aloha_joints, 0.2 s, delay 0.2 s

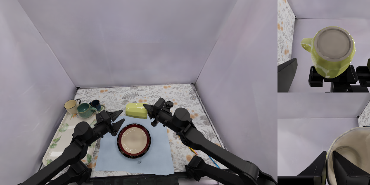R joints 41 56 37 19 -9 90, 253 -46 315, 64 77 0, 0 -1 -100, 6. L joints -36 45 23 23 17 -90, 223 76 273, 59 -80 0, 0 1 100, 86. Camera -71 -13 797, 66 -1 -75, -3 -100 -2
[-0.632, 0.791, 0.398, 0.393, 0.302, -1.577, 1.00, 0.712, 0.977, 0.639, 0.334, -0.165, 1.565, 0.06]

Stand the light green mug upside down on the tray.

[-0.638, 0.881, 0.427, 0.458, 0.300, -1.586, 0.99, 0.712, 0.977, 0.639, 0.334, -0.165, 1.565, 0.00]
